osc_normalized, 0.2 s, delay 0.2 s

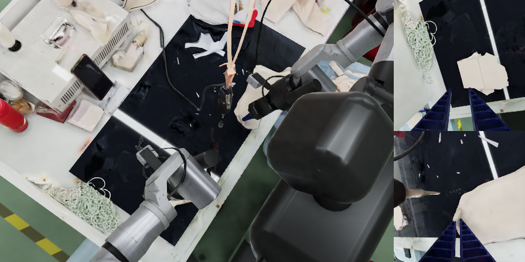R 250 -206 29, 45 40 -80, -26 -80 -54, 8. L 329 140 161, 34 12 -93, -26 -94 -21, 30. Camera 157 207 1226, 16 -23 -96, -83 -56 0

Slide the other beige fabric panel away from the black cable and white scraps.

[-0.065, 0.110, 0.003, 0.039, -0.009, 0.011, 1.00, 0.000, 0.000, 0.000, 0.000, 0.000, 0.000, 0.41]
